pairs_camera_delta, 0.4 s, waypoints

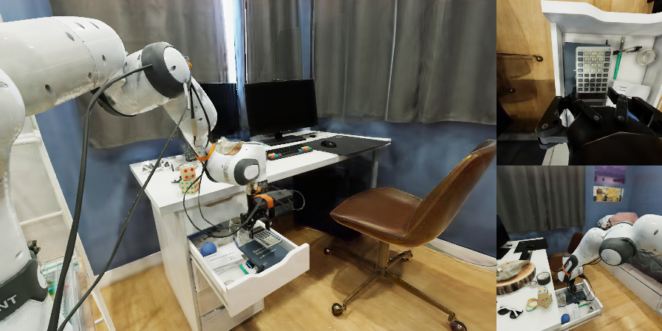R 44 259 918, 9 97 21, -83 19 -53, 70. Camera 357, -7 -96 -28

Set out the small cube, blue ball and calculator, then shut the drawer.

position x=+5 y=+17 z=+18 rotation rx=+1.2 ry=+0.8 rz=-0.2 grip=-40
